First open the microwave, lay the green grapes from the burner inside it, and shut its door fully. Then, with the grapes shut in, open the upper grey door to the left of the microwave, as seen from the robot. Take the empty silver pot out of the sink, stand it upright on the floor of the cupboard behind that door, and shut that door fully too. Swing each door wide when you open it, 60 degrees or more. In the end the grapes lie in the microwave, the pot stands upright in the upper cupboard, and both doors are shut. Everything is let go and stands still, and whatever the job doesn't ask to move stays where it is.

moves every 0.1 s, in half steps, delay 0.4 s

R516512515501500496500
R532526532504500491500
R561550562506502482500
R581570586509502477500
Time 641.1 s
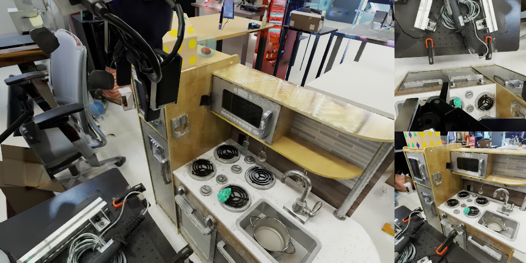C538 R473547320477597509440479577089e382485263

R593584602510502473500
R597588609512502473500
R597588609512504473500
R597586609513504475500
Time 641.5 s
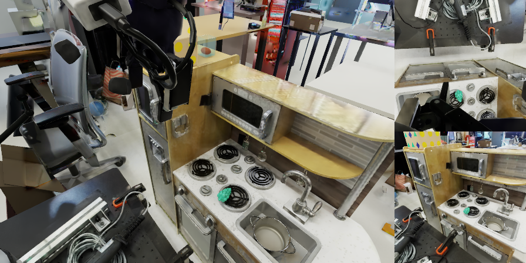C538 R479550324483598511439481577089e383485264

R599584609515504474500
R599584611515506474500
R601584610514506472500
R601584610512504473500
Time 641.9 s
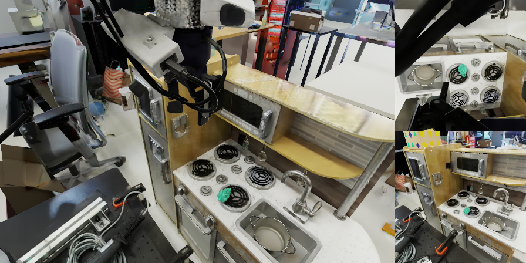C538 R494563339498599516436486576089e391482270

R601586610512504473500
R603586610515504474500
R608584613515506474500
R612582614514506472500
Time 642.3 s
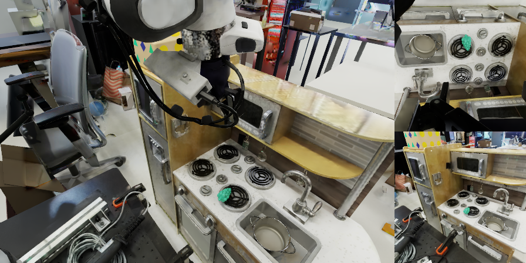C538 R509576355513597523435491576089e402481279

R607576609513504475500
R599572603511504477500
R580554582511504483500
R564538563509504488500
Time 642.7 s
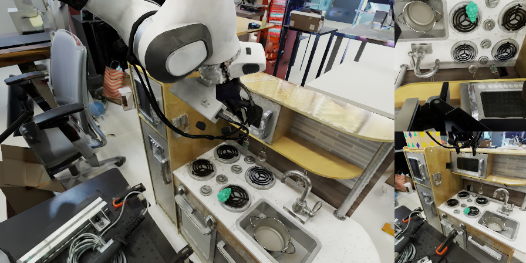C538 R523588369528592528435496576089e416483292

R542516542506504492500
R526502525505502497500
R514492515
R509490510
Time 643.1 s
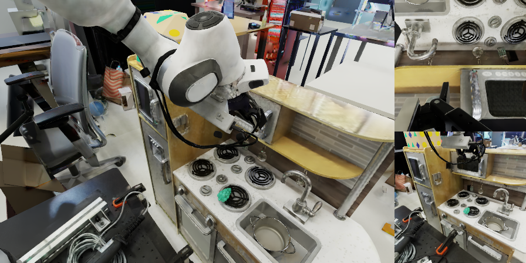C538 R535599382538587532435500576089e428489304

R506492509
R504494507
R503496505
R503498503
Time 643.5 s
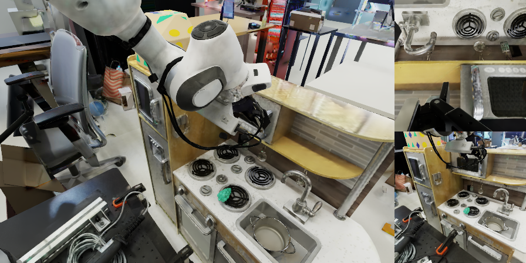C538 R538601385540585533436501577089e432491308

hold
hold
hold
hold
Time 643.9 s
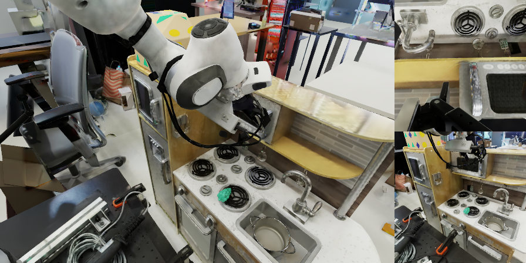C538 R539600386540585534436500577089e432491308

hold
hold
hold
hold
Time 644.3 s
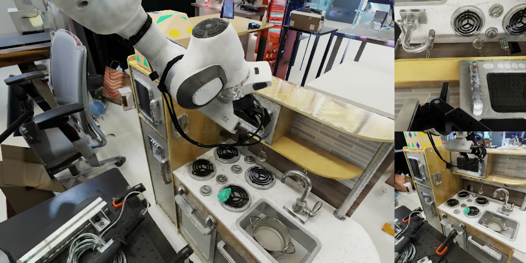C538 R539600386540585534437499577089e432491308

R510504506498500500494
R517510513498500500494
R532518525497500503484
R543528535495500505489
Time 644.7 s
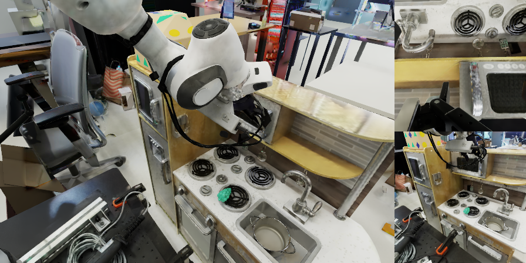C538 R539600386540585534436500577089e432491308

R552534541494500508479
R558536546494500508488
R557534544494502508480
R556530539494502508489
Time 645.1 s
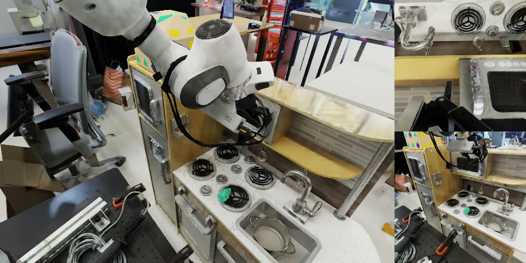C538 R541601388541585534436500577077e434493310

R545524529494502508489
R535516519493504506500
R523510509495504505500
R513506503495504503500
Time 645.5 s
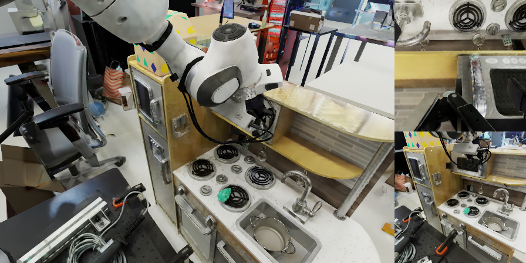C538 R548606394538586533435500576057e440499315

R506504499497504503500
R503504495497504503500
R501504494497504503460
R501504494497504503460
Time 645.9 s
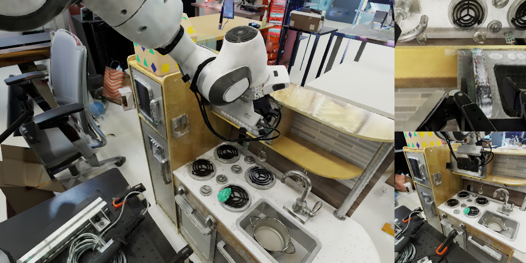C538 R553608398537587532435499576050e444503318

R501504494497504503460
R503504493497504503462
R484502483495510503471
R464502477495514505480
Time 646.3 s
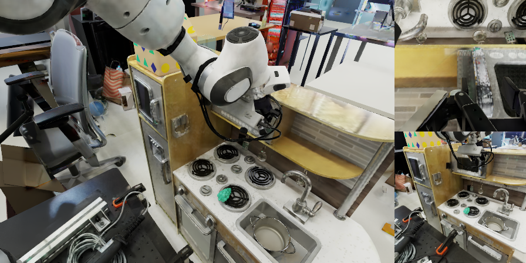C538 R553609399536587532435499576043e445504319

R430500461494524508482
R395500444492534510482
R367500438492540510482
R346498436492540510490
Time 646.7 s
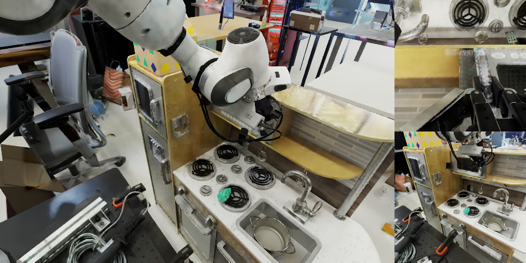C538 R554609398537587532435499576019e444504319

R336498445494540510490
R329498453496538511490
R324498466496538511490
R322496477497536513490
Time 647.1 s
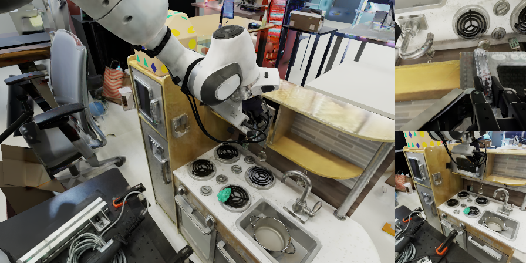C538 R545609393538589524447500585019e437499319

R321496489497536513490
R320496500499534513490
R323496516501534512490
R327496525500534510490
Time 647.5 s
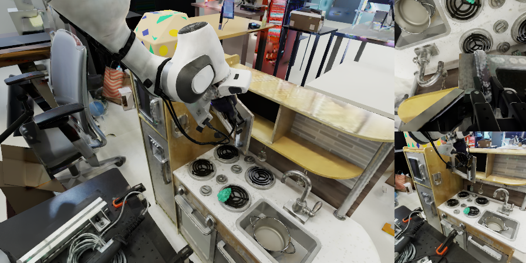C538 R528609387540591514466501594019e425492317

R334496538502534510490
R343496548502534508490
R361496554503530505490
R377496555503528503490
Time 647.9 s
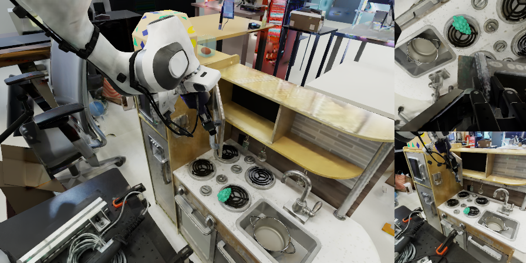C538 R507609386536593504485501599019e417488311

R410496545502520502490
R438496533500516500490
R465496518500510500490
R483496508500508498490
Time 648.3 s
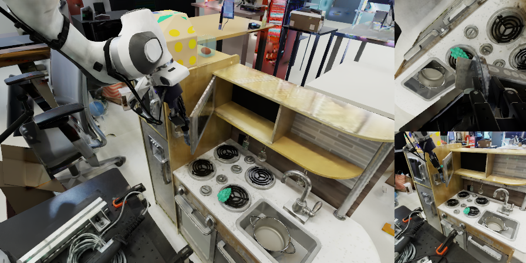C538 R486609392531595498503501600020e412486308

R491496504
R492496502
R492496502
R492496502
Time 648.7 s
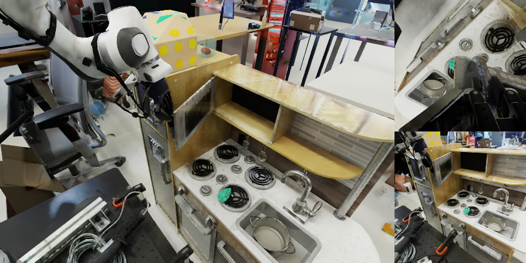C538 R477609397530595498509500600021e410486309

R494496501
R498496498
R501496496
R503496495
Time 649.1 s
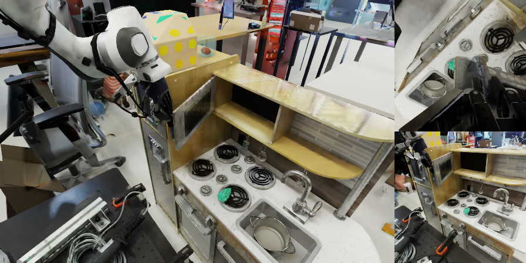C538 R476609397530595498510499599021e410486309

R505496495
R505496495
R505496495
R505496495498498500517
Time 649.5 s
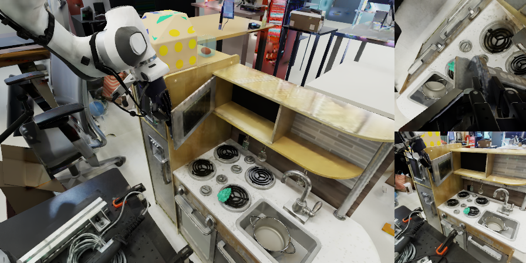C538 R475609398530595497512499599021e410486309

R505498495498498500517
R487492497498498500518
R469488499500496500512
R439484502500492502505
R414482501500490502500
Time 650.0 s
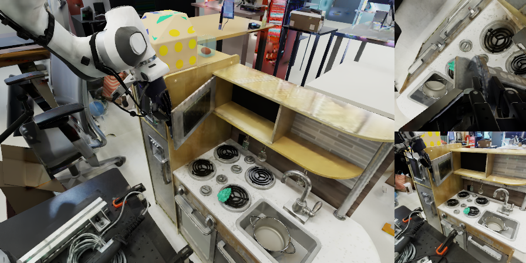C538 R475609398530595497512500599024e410486309

R425518468497482507500
R445552437496474509500
R477594401492466512500
R499618385491458516500
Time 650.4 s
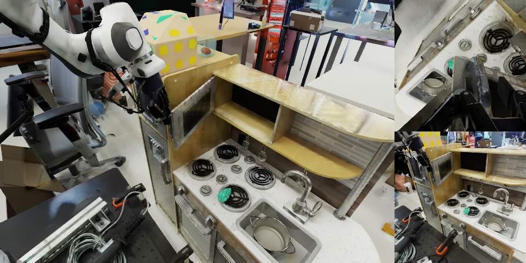C538 R472607399532595496508501600039e409485308

R516628380493454516500
R526628381493450514500
R546614395498450509508
R562602410503450503508
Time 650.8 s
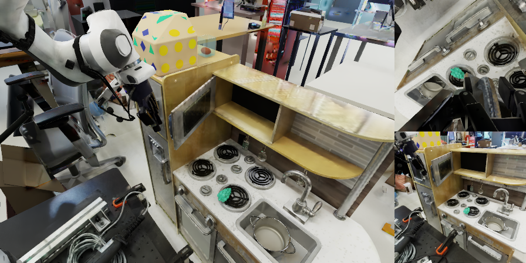C538 R465613392530595495495506600040e409484305

R591578432512450497519
R615560447517450492512
R638544467524450486524
R649536480527452482515
